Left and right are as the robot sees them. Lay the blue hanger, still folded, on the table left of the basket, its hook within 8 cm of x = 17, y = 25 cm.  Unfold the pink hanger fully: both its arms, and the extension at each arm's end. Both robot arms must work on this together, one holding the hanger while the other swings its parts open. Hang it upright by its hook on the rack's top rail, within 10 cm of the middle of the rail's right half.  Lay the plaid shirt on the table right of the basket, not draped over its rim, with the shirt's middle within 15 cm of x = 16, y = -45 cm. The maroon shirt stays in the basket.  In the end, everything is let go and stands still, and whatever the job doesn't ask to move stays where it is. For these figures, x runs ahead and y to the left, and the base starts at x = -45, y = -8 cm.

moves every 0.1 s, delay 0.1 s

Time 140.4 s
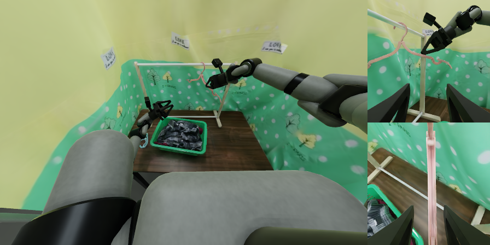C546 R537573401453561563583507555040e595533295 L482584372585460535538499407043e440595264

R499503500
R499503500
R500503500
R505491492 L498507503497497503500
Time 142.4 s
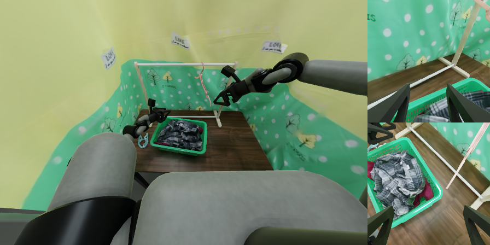C546 R542571358448573545565500576086e612517268 L473606381569512571572482433043e429590258

R471522485496489495500 L493514502492494508500
R466521487496488496500 L492513502492494508500
R466521490496489495500 L491513501491494507500
R466521492496489495500 L490513500491493507500
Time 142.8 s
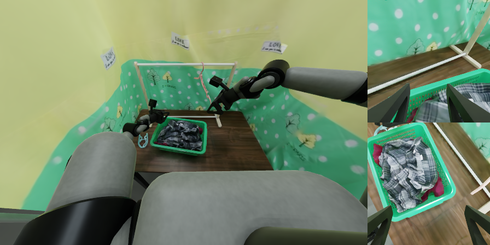C546 R532579353449579535554498584089e610521275 L470611382561527575579481442043e428589259

R466520493496489495500 L489511499492493507500
R466519493497490495500 L490511498491494507500
R465519492497490495500 L488512498491494507500
R466518493497489495500 L488509498492494507500
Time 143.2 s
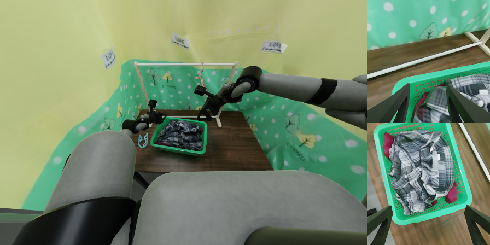C546 R520588350452584524542498591089e604528285 L465616382550542576586483453043e427587260

R467517494497489495500 L487509497491493507500
R467516494497489495500 L487509496491494507500
R479509496498493497500 L483509495490493508500
R491501498e495506505 L479511493488491509500
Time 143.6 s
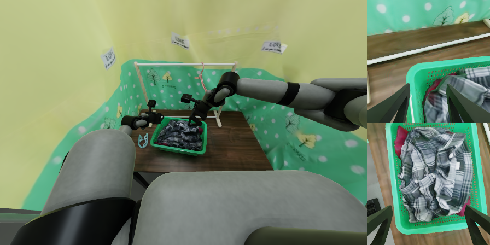C546 R507596347455588513529500596089e595532294 L459619381537556574592487463043e426586262

R501498501e501504500 L479509494489491509500
L483507496491492507500
R500501498 L486506497493493506500e509506507
L492505498495496503500e509508504
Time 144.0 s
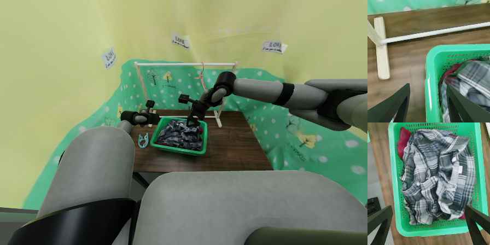C546 R506596347455588513527500596089e594533295 L452622378522570568597493475043e427585265

L492504498496497503500
L491505498496497503500
L489504498496496504500
L490504498496496504500
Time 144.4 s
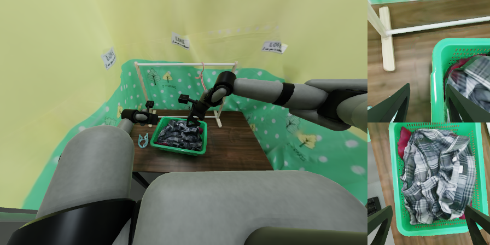C546 R506595347455589513527500596089e594533295 L449624377517574565598496480043e429586267

L490504498496496504500e511509504
L490504498496496503500e513510504
L496504498497498501500
L501504498
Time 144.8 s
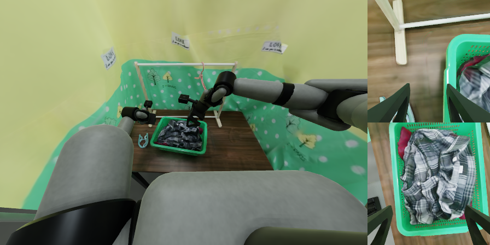C546 R506595347455589513527500596089e594534295 L445624377508578562599501486043e432588268

L500504498
L500504499
L500503499
L500503499
L501502499
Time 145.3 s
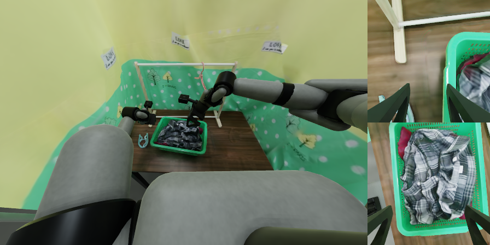C546 R506595347455589513527500596089e594534295 L445625377509579561599501485043e432588268

hold
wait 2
R495513507499500497500
R489525514498501493500
R485529515498500493500
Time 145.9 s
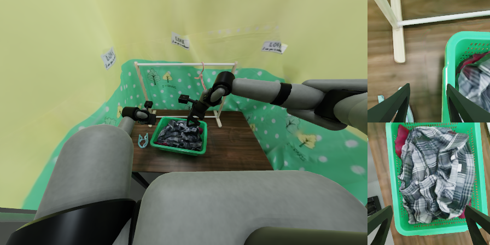C546 R507598349458590513529500596089e591535297 L445625377509579561599500485043e432588268

R480529511497498493500
R482530514497499492500
R483527515498499492500
R483525511498499494500
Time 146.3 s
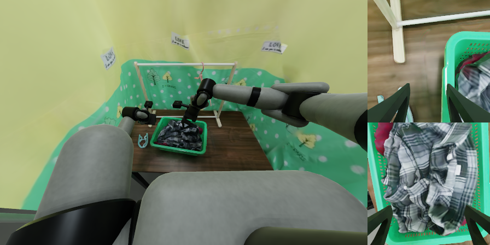C546 R502610355469595509529501596089e579539304 L445625377509579561599500485043e432588268

R486524509499499495500
R489521507499499496500
R491518504499499497500
R492515502
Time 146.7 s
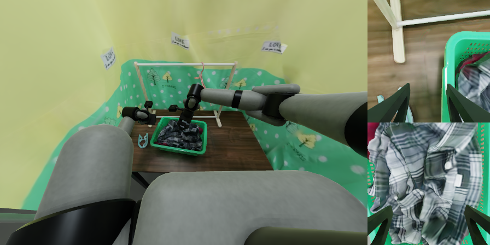C546 R498619359475597506529501596089e569542307 L445625376509579561599500485044e432588268

R494513501
R496513500
R498512501
R497510501
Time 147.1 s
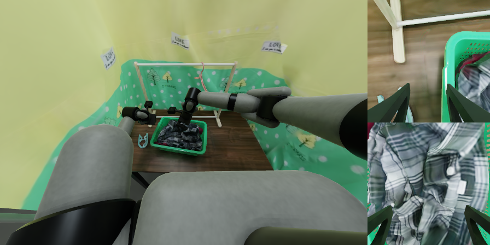C546 R496623360476597506529502596089e566544307 L445625376509579561599500485044e432588268

R497510501
R497510501
R497509500
R497506500
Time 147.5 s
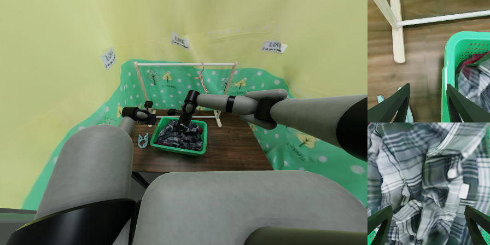C546 R496626360476597506529502596089e565546307 L445625376509579561599500485044e432588268

R497503501
R498502501
R499502501
R499502501
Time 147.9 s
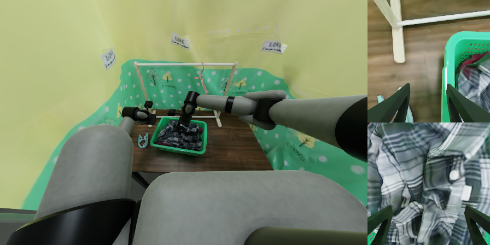C546 R495627360476597505529502596089e564546307 L445625376509579561599500485044e432588268

R499502501
R499502501
hold
hold
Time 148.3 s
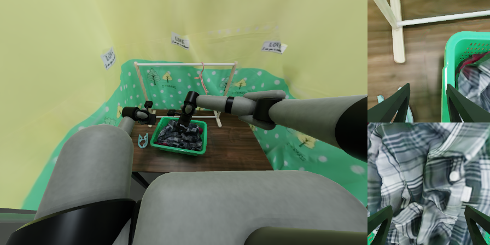C546 R495627360476597506529501596089e564546307 L445625376509579561599500485044e432588268

R500504500
R500506500
R500508499
R500509499
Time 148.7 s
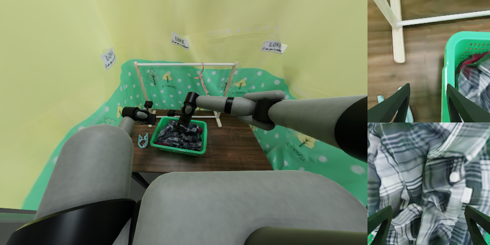C546 R495628360476597506529501596089e564547307 L445625376509579561599500485044e432588268

R500509500
R500508500
R499508500
R499508500
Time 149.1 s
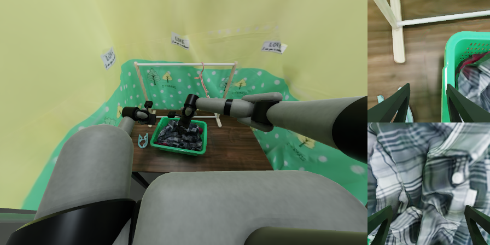C546 R495631360476597506529501596089e563548307 L445625376509579561599500485044e432588268

R500509499
R500500500
R500500500
hold
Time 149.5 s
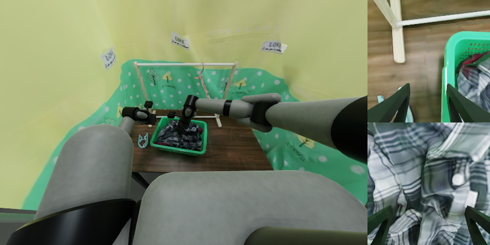C546 R495631360476597507528500596089e563549307 L445625376509579561599500485044e432588268

hold
R500501499500500500460
R500501500500500500460
R500501500500500500460
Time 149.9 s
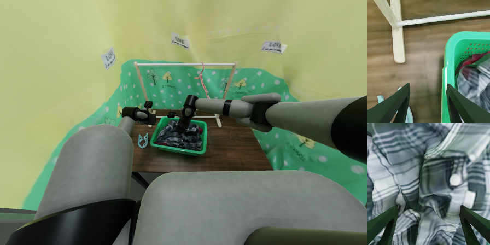C546 R495631361476597507528500596066e563549307 L445625376509579561599500485044e432588268

R500501499500500500460
R501501500500500500461
R501501501500500500464
R500501500500500500464
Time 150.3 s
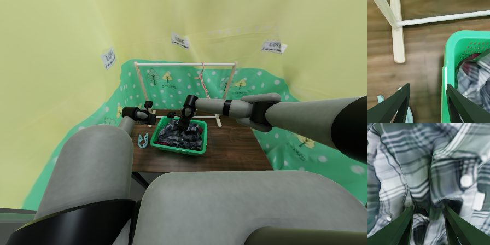C546 R495631360476597507528501596038e563548307 L445625376509579561599500485044e432588268

R500501500500500500464
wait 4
R500496500
R500491500
R499483500
R500479500
R500476501
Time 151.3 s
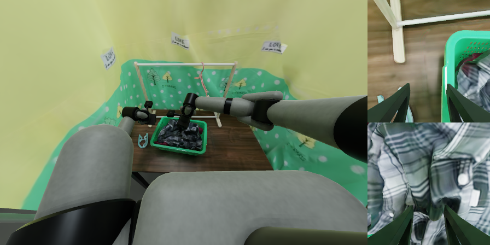C546 R494628360476597506527500596037e563546307 L445625376509579561599500485044e432588268

R501473502
R500469503
R500467502501500502490
R501466498502500504490
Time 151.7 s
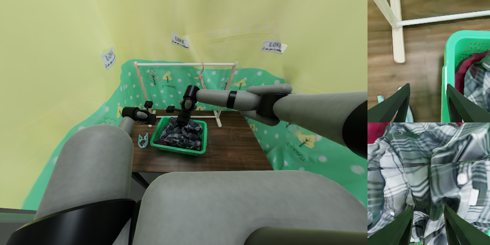C546 R495618359476597506527501596037e566542307 L445625376509579561599500485044e432588268

R503465495502501505490
R505465495503501506490
R506464495503501506490
R507464494503501507490
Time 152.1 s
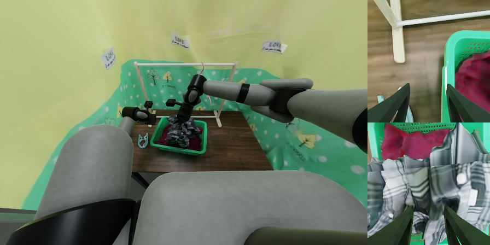C546 R495605356469595507527502596037e573537306 L445625376509579561599500485044e432588268

R506464494503500507490
R504478498502500504490
R502491503
R501498503
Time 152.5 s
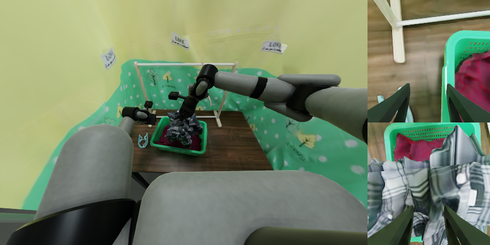C546 R497595353462592509527502596037e580534303 L445625376509579561599500485044e432588268

R499498502
R499498502
R499498502
R499498502
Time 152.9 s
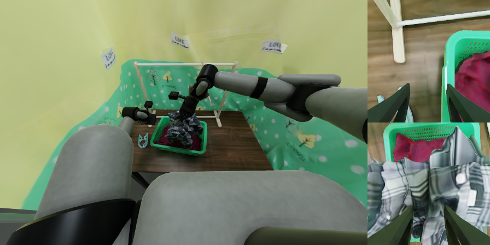C546 R497595353463592509527502596037e580534303 L445625376509579561599500485044e432588268

R499498502
R499498501
hold
hold
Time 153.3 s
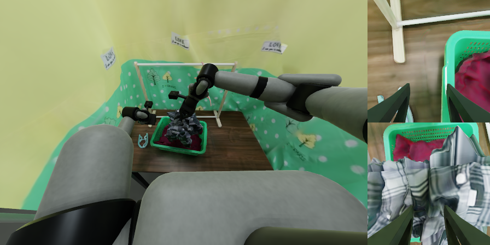C546 R497594353462592510527501596037e581534303 L445625376509579561599500485044e432588268

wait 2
R508499488500504500490
R516497476500508500490
R522501468499509499490
R519509478498506499490
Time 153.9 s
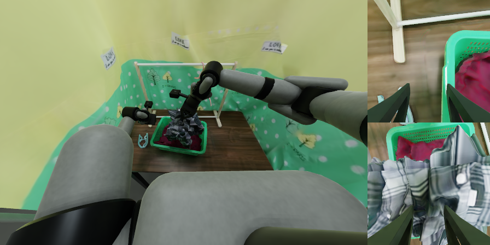C546 R500591348462591515534499594037e585536301 L445625376509579561599500485044e432588268

R518507478498506499490e518499488
R521501474499508500490e522488484
R523498470500509499490
R518501482500506499490
